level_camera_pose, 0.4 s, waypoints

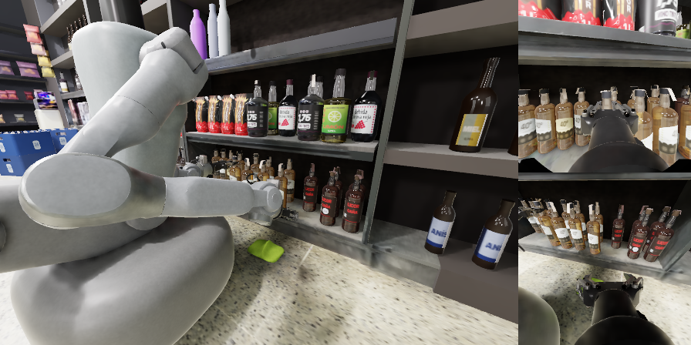R 89 390 688, 27 59 76, 95 -3 -32, 97. L -144 286 1172, 70 -2 72, 72 0 -70, 29. Camera 517, 0 29 96, 100 0 0
R522597422527559576595497468097 L464572543570498572572500430029

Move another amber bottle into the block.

L464568543570498572572500430000
